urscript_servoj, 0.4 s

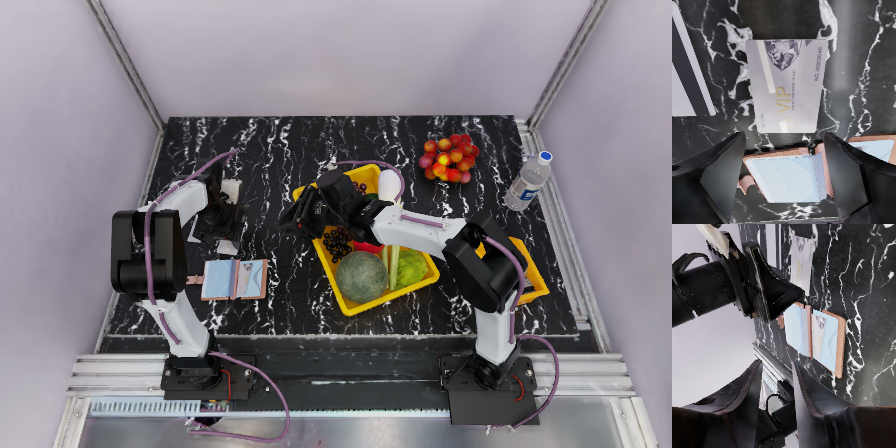R joints 48 111 75 3 -15 71, 303 144 144, 35 78 -52, -7 -53 -84, 23. L joints 0 104 65 -42 1 10, 320 312 31, 17 -2 -98, -16 -99 -1, 64. Camera -172 14 963, 50 1 -86, 0 -100 -1
servoj([0.8347, 1.9420, 1.3124, 0.0549, -0.2685, 1.2466]) # right
rq_move(188) # right
servoj([0.0020, 1.8086, 1.1416, -0.7327, 0.0252, 0.1688]) # left
rq_move(69) # left

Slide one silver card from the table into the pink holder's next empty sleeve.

servoj([0.8365, 1.9484, 1.3164, 0.0436, -0.2660, 1.2395]) # right
rq_move(185) # right
servoj([0.0021, 1.8195, 1.1247, -0.7077, 0.0295, 0.1689]) # left
rq_move(67) # left
